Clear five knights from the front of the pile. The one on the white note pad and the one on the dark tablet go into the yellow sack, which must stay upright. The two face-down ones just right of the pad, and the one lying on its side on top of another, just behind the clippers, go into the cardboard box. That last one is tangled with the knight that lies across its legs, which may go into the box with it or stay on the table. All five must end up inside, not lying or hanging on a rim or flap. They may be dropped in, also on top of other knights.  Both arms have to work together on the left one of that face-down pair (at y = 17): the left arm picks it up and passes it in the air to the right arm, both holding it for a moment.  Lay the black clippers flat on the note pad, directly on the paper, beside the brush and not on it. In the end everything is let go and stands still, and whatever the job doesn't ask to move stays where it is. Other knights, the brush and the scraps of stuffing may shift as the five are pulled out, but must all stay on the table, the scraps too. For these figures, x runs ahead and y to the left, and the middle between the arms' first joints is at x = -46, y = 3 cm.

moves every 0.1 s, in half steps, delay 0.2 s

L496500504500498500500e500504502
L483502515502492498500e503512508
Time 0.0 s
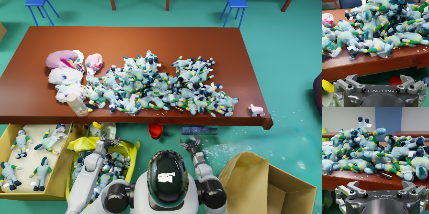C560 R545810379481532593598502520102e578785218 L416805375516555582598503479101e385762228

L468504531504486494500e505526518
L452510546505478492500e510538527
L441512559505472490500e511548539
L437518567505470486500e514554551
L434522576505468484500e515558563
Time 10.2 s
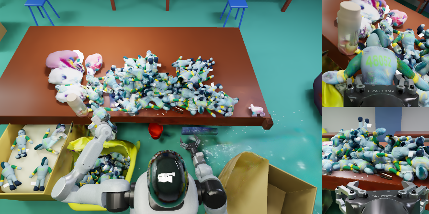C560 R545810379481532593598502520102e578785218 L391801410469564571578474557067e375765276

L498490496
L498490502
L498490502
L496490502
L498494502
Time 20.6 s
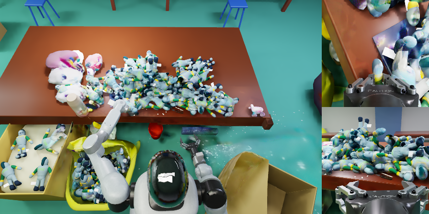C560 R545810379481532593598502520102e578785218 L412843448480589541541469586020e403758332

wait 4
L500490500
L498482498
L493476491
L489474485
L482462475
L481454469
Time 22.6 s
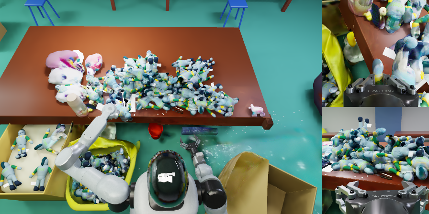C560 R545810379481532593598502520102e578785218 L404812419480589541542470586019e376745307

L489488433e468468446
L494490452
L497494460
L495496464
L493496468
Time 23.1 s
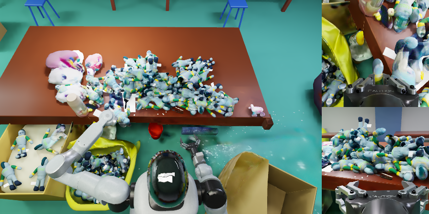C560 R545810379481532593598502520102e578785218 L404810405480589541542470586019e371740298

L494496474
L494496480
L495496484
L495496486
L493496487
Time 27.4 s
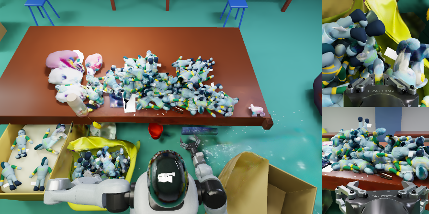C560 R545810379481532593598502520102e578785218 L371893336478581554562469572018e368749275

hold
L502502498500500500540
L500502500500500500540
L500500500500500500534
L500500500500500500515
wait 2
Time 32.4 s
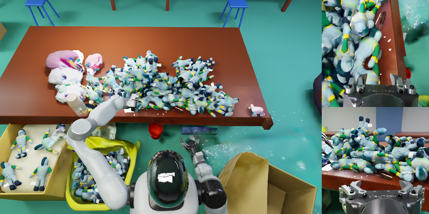C560 R545810381481532593598497521073e581786221 L462813435547579539497545411057e395713335

R506520550505488465479
R504520554505488465490
R505520556503488468500
R505522556499488468500
R507520560497484468500
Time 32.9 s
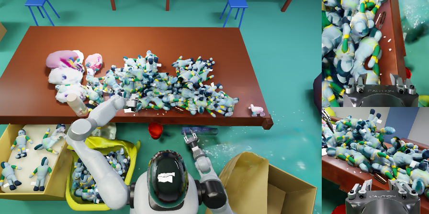C560 R546815393481533592590467530041e592790236 L462813435547579539497545411057e395713335

R507522562493482468500
R509522563488484471500
R507520562484482475500
R507516560480482480500
R511516555476482480500
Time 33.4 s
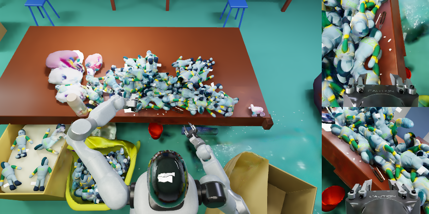C560 R546822407477547585572449547041e604790258 L462813435547579539497545411057e395713335

R508512552475482484500
R510510549473484486500
R510510543471484488500
R509508541471486490500
R513510537471488490500e498468600
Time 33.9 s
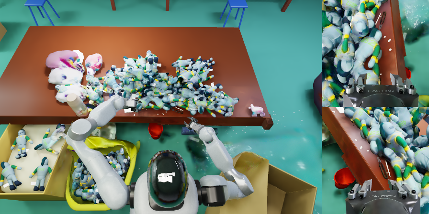C560 R547827417473568568557454568041e611785283 L462813435547579539497545411057e395713335

R511510535469486492500
R509508535469488494500
R511506535471490492500
R506504522482494495500
R505504518484494497500
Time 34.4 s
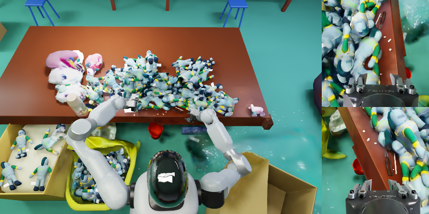C560 R548831424471587540543475587041e610775310 L462813435547579539497545411057e395713335

R505510512480492498500
R506504520480494496500
R505502514488498497500
R503504514488496497500
R505508510482494497500
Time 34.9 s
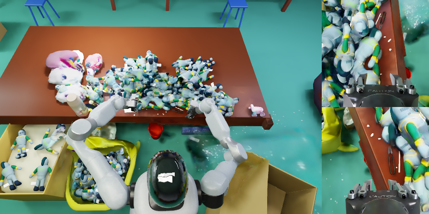C560 R548832428471592525538487592041e605768325 L462813435547579539497545411057e395713335

R503502518480494498500
R507502511488498497500
R504502506e499478516
R504504500e506484505
R508502501
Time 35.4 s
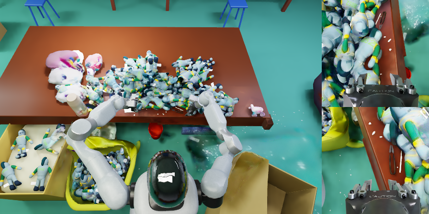C560 R548833429471595513534498594041e599763333 L462813435547579539497545411057e395713335

hold
hold
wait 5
R484514521500500500495
R469528543502498500495
R474522530
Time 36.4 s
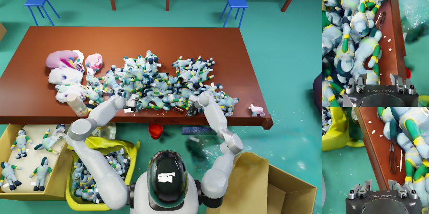C560 R549834430472595513534498594041e599761335 L462813435547579539497545411057e395713335

R482524532
R476532546
R462536545500498500500e433480544
R482524530e458480529
R501528516
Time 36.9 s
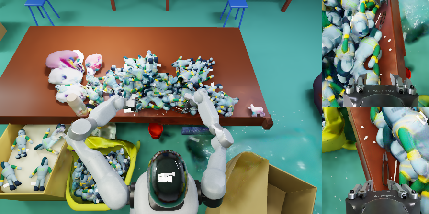C560 R540841440471595513532496595037e587760342 L462813435547579539497545411057e395713335

R497532510
R490534505
R495526506502500498500
R496520506
R496518502
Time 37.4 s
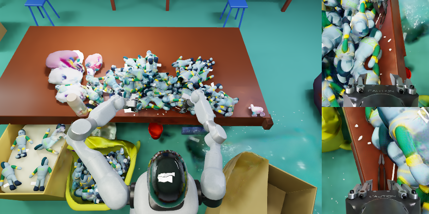C560 R539848444472595514533495594037e577758347 L462813435547579539497545411057e395713335

R496518502
R498514504
R496514504
R496512502
R498508500
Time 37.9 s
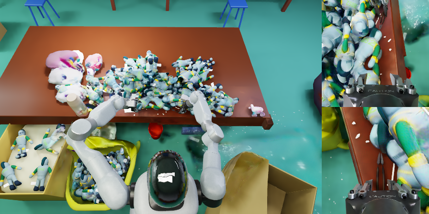C560 R538852445472595514533495594037e574758348 L462813435547579539497545411057e395713335

hold
hold
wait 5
R500502500500500500495
R500502500500500500495
R500502498500500500492
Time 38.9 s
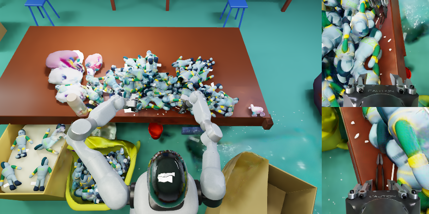C560 R538853446472595514533495594036e572758349 L462813435547579539497545411057e395713335

R500502498498500500492
R500502498498500500492
R500502498500500500492
R500502498500500500492
R502502500500500500492
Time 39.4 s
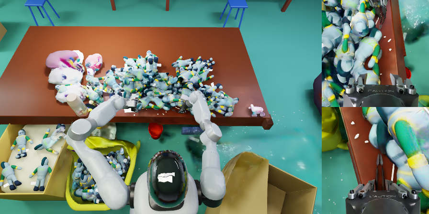C560 R537853445472595514533495594024e572758349 L462813435547579539497545411057e395713335

R502500500500500500492
R500500500500500500492
R500500500500500500495
R503472490508494501506
R506444479516490505500
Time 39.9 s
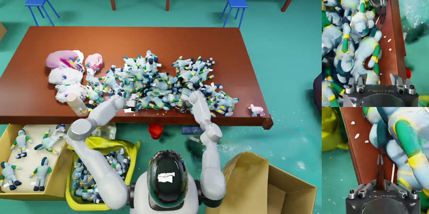C560 R537853445472595514533495594020e575759347 L462813435547579539497545411057e395713335

R499454484512490505500
R459454491515486507500
R439446493521484508500
R447446492521486506500
R435458495519486507500 L504510506
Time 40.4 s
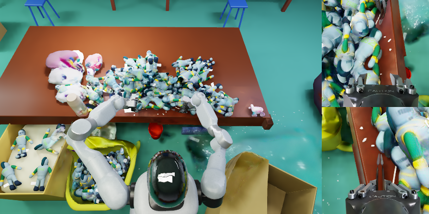C560 R536844442468592522526486596020e588763340 L462813435547579539497545411057e395713335

R424466502521486508500 L511520509
R422472502521486508500 L517524509
R452482500510492505500 L513512507
R448486502510490505500 L511512509
R435486509516488505500 L513518511
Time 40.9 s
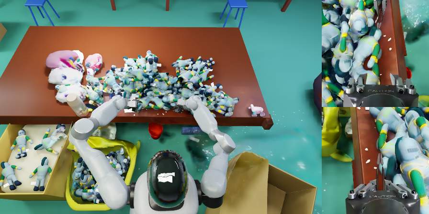C560 R522836442461586533517471594020e591767335 L463816437547580539497545411057e397715337

R418488507519486507500 L517524509
R446492502512490505500 L513512507
R448494502512492505500 L513512507
R435492509516490505500 L515516511
R416492505517486507500 L517524511
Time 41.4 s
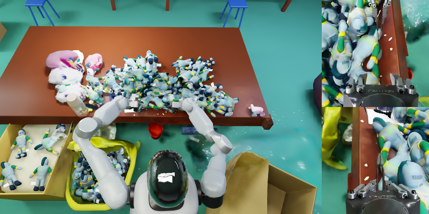C560 R508834444454579541511459590020e587771335 L465821439546580539497545411057e401719340

R448492502510490505500 L511512507
R454500502 L511512507
R440500507 L515518511
R422496504 L519522509
R450494506 L511512507
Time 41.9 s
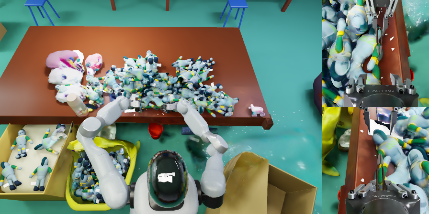C560 R491834445449574544506452588020e581773336 L468826441547580539497545411057e404722342

R464496507 L509508507
R464496507 L511510507
R460494503 L512512505
R470496502 L508508505
R478496504 L506506504
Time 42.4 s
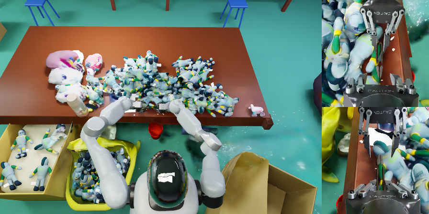C560 R481835446449574544506452588020e574773339 L470829443546580539497545411057e407724344

R480494504 L508504501
R480494504 L508504501
R482494503 L508504501
R482494503e497486510 L508504501
R482494503e499486512 L508504501
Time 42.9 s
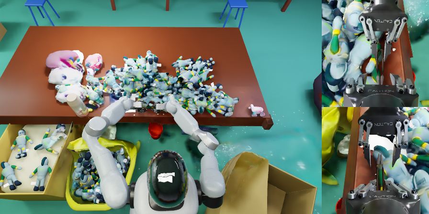C560 R476835446449574544506452588020e570773341 L471830444546580539497545411057e409726345

R490494503 L506502502
R494496502 L504500502
R494494502 L506500500
R494492502 L506500498
R494492500 L506500498
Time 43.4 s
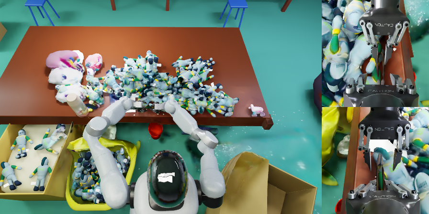C560 R474835446450574544506452588020e569771342 L471831444546580539497545411057e409726345

R494492500 L506500498
R496494500 L504502498
R496494500
R498496500
hold
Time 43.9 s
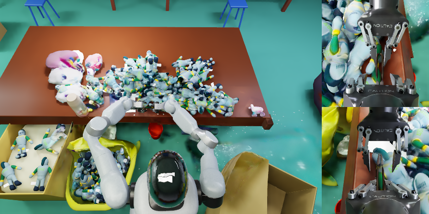C560 R474835446449574544506452588020e569771342 L472831444547579539497545411057e409726345

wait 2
L502502500500500500495
L502504502500500500495
L500504502500500500492
L496500502502500500492
L494500502502500500492
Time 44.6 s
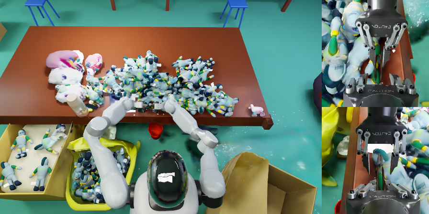C560 R474834446449574544506452587020e569771342 L472832444547579538497545411052e410727345

L494500500500500500492
L494502500500498500492
L494500502500498500492
L496500500500500500492
L498500500500500500492
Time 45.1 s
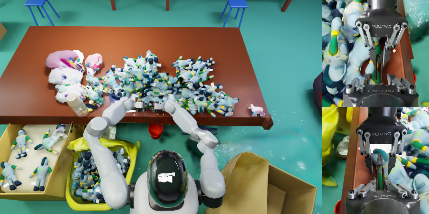C560 R474834446449574544506452587020e569771342 L472832444547579539497545411039e409727345

L498500502500500500492
L498500502500500500492
L500500500500500500492
L502500500500500500492
L502500500500500500492
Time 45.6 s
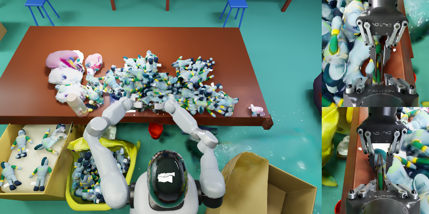C560 R474834446449574544506452588020e569771342 L472832444547579539497545411027e409727345

L502500500500500500492
L502500500500500500492
L500500500500500500492
L500500500500500500495
R500502498502500500536 L500500500500500500495
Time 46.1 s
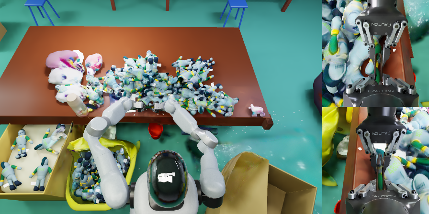C560 R474834447449574544506452587020e569771342 L472832444547579539497545411018e409727345

R498502498502500500536 L500500500500500500506
R502502500500500500526
R502502502500500500509
hold
hold
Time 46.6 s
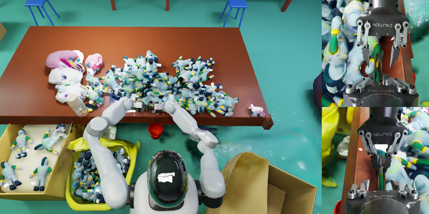C560 R473834446449574544506452587054e570771342 L472832444547579539497545411018e409727345

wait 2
R515480491
R528462480
R540454475502500500500 L492498503498490496500
R540456473504500500500 L482498505497480492500
R548462474508500497500 L472500506495472490500
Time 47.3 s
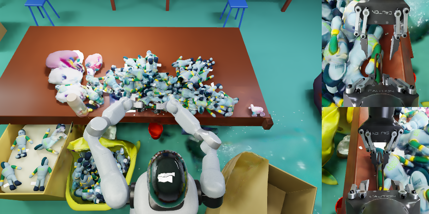C560 R478830444450574545506451587055e575771340 L472831444547579539499545411018e409727345

R550466476510502495500 L470502504493468489500
R555470480512502495500 L472500506495468486500
R553468480512500495500 L468500507495468486500
R559472483512502495500 L468502507493466487500
R559474487512502495500 L471498508495466486500
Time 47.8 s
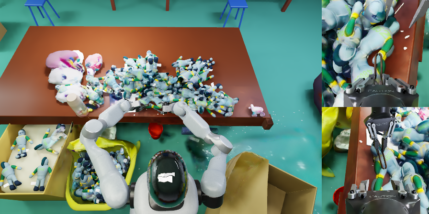C560 R492821439453572551506444583055e590770334 L465831447543576548528540413018e404729342

R562480493510502495500 L472500506495468486500
R562480499512502495500 L468500507495468486500
R563482505511504493500 L468498507495466486500
R565488507511504493500 L468500507493466487500
R563490515514502495500 L472500506493468487500
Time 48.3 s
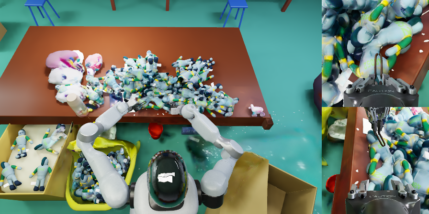C560 R509816438458569560505436577055e603768326 L457830450535574557558530425018e399732338

R566496519511502493500 L471498508495468486500
R564498523509504493500 L469498509495466488500
R562496527512504495500 L468500507495466488500
R567502529512504495500e514502481 L473498508495468486500
R567504529509504493500 L468502507495468486500
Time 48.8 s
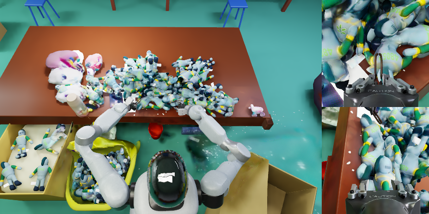C560 R526813444464563569503427568055e610766321 L448830453524574563584517448018e396736335

R539504517504502496500 L471502510495466486500
R514502505 L471504508493466487500
L477504510495466488500
L481506512495466488500e511504509
L483528517497468492500e528512518
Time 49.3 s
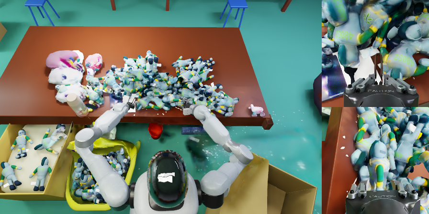C560 R535814448467561572501424565055e613766319 L440830456513575565597504477018e396740334

L476540526500470500500
L483540515498478500500
L491528515500486500500
L491526513502490500500
L496530506500494500500
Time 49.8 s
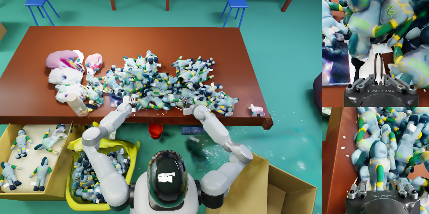C560 R535814448467561572501424565055e613766319 L437838460501575566600500499018e402745337

L494524504500494500500
L496516506
L498516504500496500500
L498514506
L498514504500496500500
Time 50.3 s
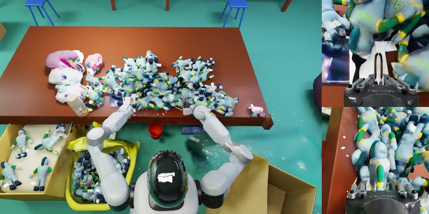C560 R535814448467561572501424565055e613766319 L437844461498576566600500503018e406749339

L496514504500494500500
L498510504
L498504502
L496500502
hold
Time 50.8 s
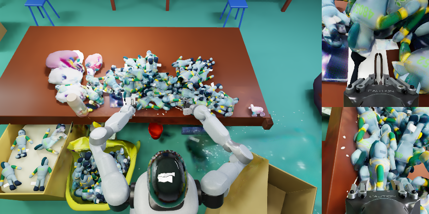C560 R535814448467561572501424565055e613766319 L437847462496576565600500505018e409751340

hold
hold
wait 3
L500500500500500500520
L500500500500500500520
L500500500500500500515
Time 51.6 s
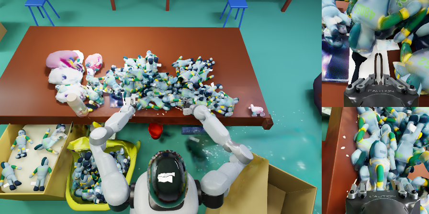C560 R535814448467561572501424565055e613766319 L437847462496576565600500506022e409751340

L500500500500500500505
hold
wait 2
L501468492500510500500
L503436482500518500500
L506426473500526504500
